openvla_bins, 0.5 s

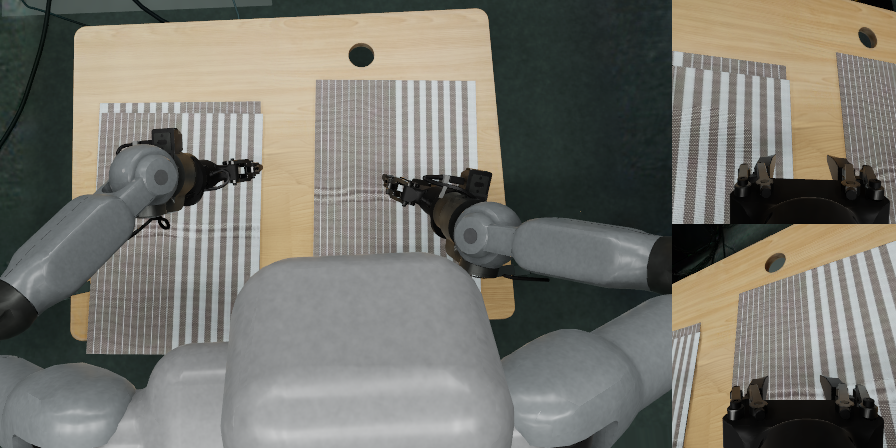R 113 -77 1465, -36 -31 88, 91 10 41, 61. L -160 -98 1470, 40 -14 91, 91 -3 -41, 60. Camera 1502, 0 -20 -98

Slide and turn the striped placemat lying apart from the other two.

170 109 137 129 127 126 172 170 113 138 127 128 125 170
